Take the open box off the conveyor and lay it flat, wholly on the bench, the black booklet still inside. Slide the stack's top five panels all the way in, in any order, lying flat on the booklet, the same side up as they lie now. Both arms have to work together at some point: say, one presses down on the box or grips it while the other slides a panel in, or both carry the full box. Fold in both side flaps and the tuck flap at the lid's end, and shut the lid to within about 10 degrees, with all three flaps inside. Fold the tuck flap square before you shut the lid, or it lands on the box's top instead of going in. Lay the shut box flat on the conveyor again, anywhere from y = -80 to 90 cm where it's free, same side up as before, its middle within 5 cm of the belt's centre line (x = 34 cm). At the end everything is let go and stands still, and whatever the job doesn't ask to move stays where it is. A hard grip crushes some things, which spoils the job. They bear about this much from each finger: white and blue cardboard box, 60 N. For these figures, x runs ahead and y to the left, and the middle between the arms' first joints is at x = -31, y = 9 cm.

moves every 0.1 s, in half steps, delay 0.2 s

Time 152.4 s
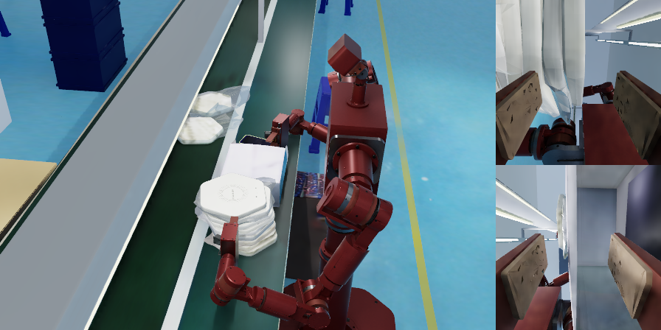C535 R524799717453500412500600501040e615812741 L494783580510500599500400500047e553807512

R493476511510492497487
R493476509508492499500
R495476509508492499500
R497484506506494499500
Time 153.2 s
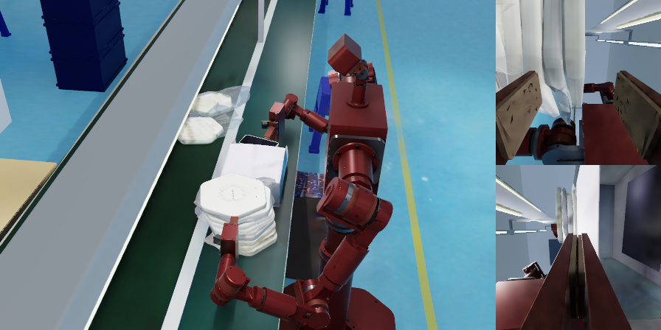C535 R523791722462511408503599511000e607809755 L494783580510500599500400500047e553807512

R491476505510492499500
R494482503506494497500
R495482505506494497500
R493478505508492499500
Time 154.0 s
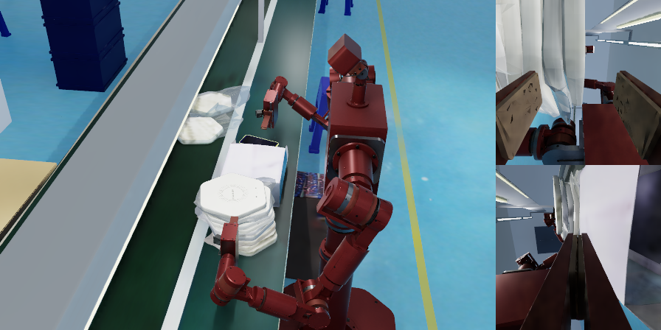C535 R520781724474522406504597522000e593802768 L494783580510500599500400500047e553807512

R496486503506496497500
R496488503504496499500
R494488503504496499500
R494488503504496499500
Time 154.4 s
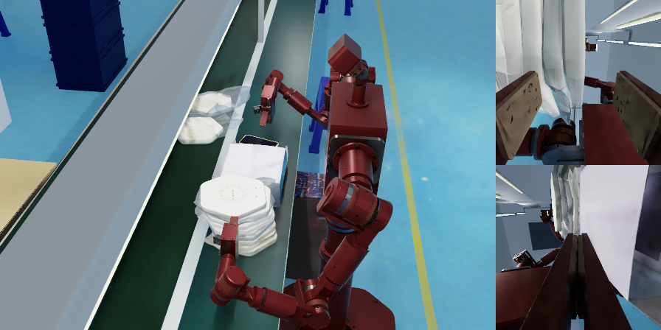C535 R518778725478527406505596526000e588799772 L494783580510500599500400500047e553807512

R496490503504496499500
R498490502
R498492502502498500500
R498492502504496497500
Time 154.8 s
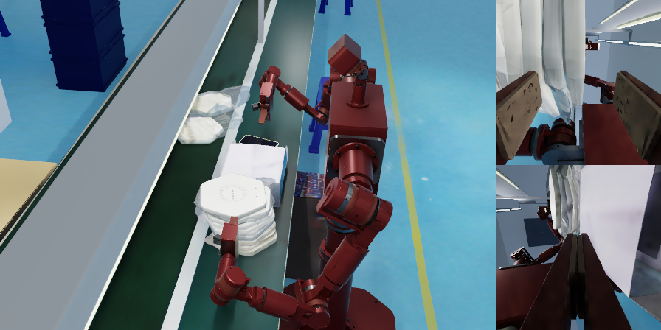C535 R517775725480529406504596529000e585797775 L494783580510500599500400500047e553807512

R496492503
R496494501
R498496500502498500500
R500496502
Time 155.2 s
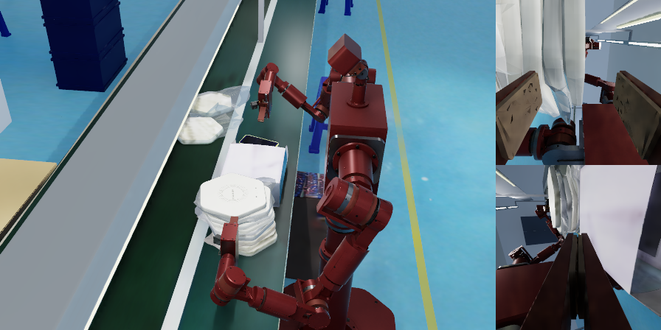C535 R517774726482531407505595531000e582795776 L494783580510500599500400500047e553807512

R498494502502498500500
R498496500
R498496500
R498496500502498500500
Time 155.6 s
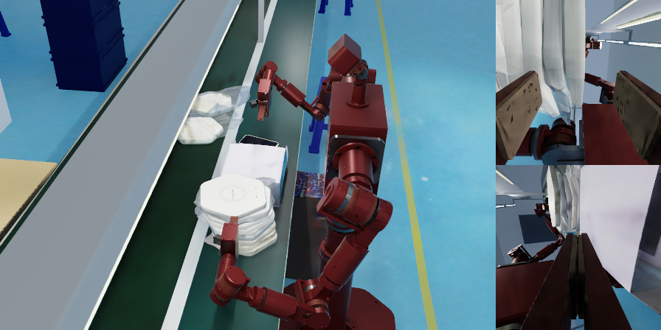C535 R516773726484533407504595532000e581793777 L494783580510500599500400500047e553807512

R498496500
R500496500
R500496502502498498500
R498496502
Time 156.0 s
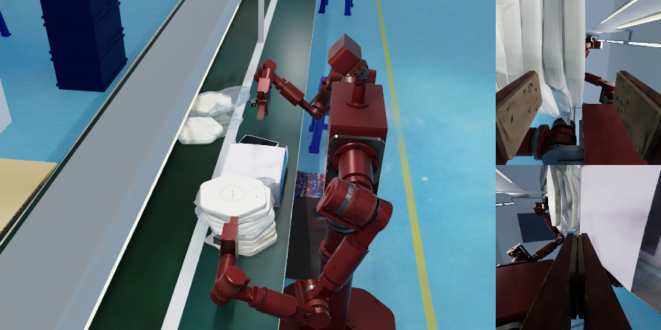C535 R516772726485533407504594533000e579792778 L494783580510500599500400500047e553807512

R498494500
R498496500502498500500
hold
hold
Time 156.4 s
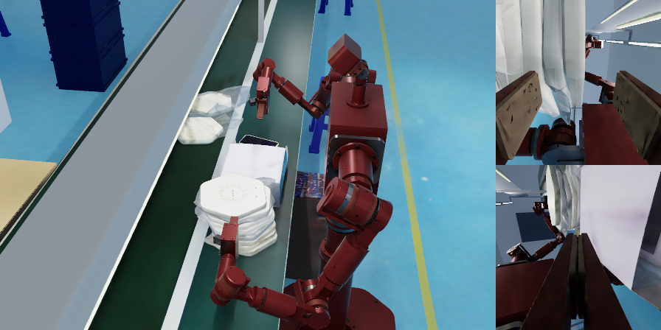C535 R516771726486534407505594534000e578791779 L494783580510500599500400500047e553807512

hold
hold
R497498496e498500498
R486496484496500499500e489500493
R471494468494498499500e478500487
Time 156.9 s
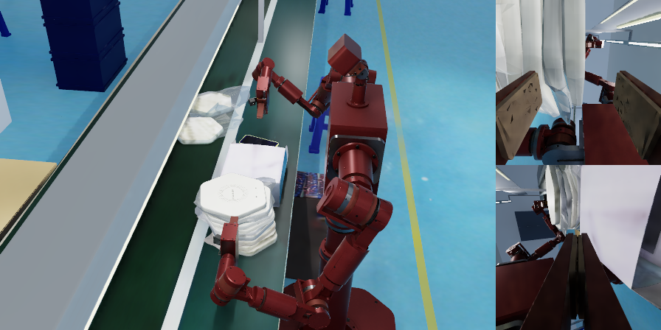C535 R516771726487535407505594535000e577791779 L494783580510500599500400500047e553807512

R459490451492496497500e465498483
R451486436489496495500e455494478
R444486421491494495500e448492473
R442486405494492497500e439484470
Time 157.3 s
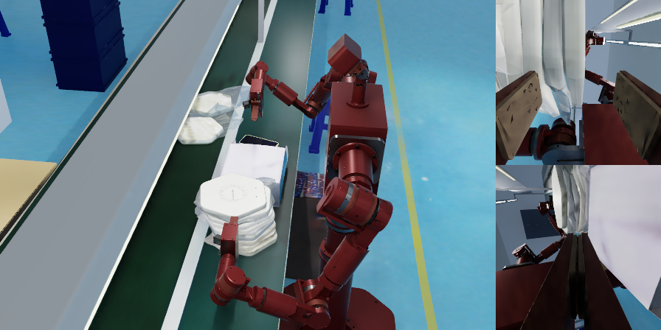C535 R509769718489530405506595530000e571790776 L494783580510500599500400500047e553807512

R447488392497490496500e437480468
R451488384499490496500e433472467
R459494379504490497500e435468467
R469502377510488501500e435462467
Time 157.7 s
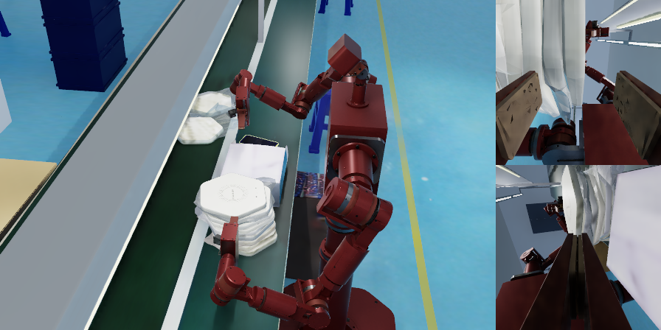C535 R497767697496526404507596526000e559786770 L494783580510500599500400500047e553807512

R479508382514488502500e437456468
R486514387517490504500e442452472
R490520400517492506500e448452475
R496526416519492507500e457454478
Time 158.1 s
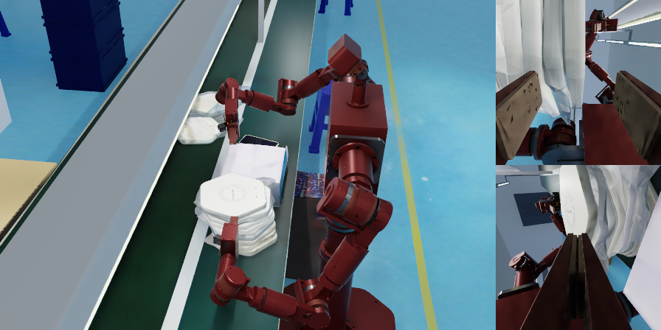C535 R491768674503532405506594532000e546780764 L494783580510500599500400500047e553807512

R498524432517494508500e463458479
R499524448515496508500e469464484
R497520466513496506500e478472489
R499510482506498503500e487484492
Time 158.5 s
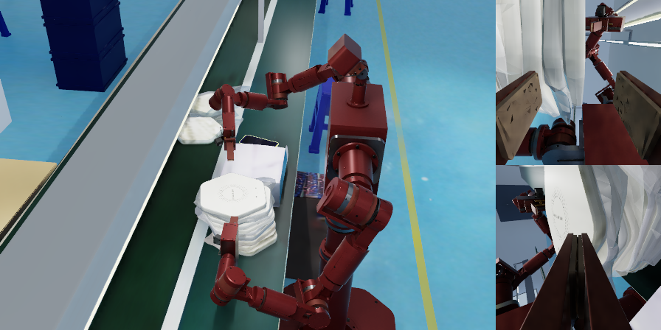C535 R489773654506546411499589546000e536770759 L494783580510500599500400500047e553807512

R499502494e498496498
hold
hold
hold
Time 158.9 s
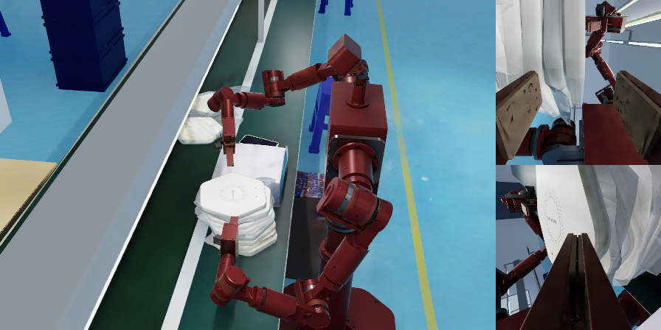C535 R489775650506550413496587549000e534767757 L494783580510500599500400500047e553807513

hold
R500512500 L501500506
R500524500 L501500510
R500528500 L499500510
R502528500 L499500510
R502528500 L500500512
R500516488 L499500506
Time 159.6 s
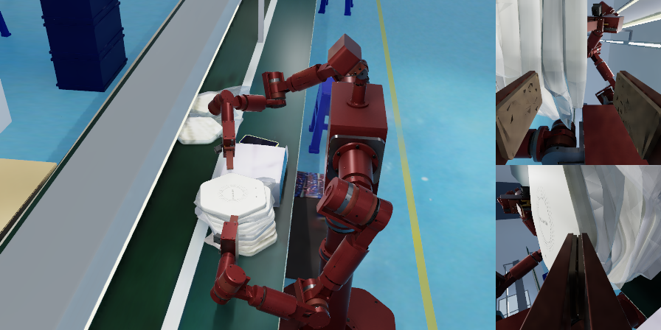C535 R489779650506550413496587549000e535768757 L494783582510500599500400500047e553808513

R501504478
R502500473
R502500471
R503500475
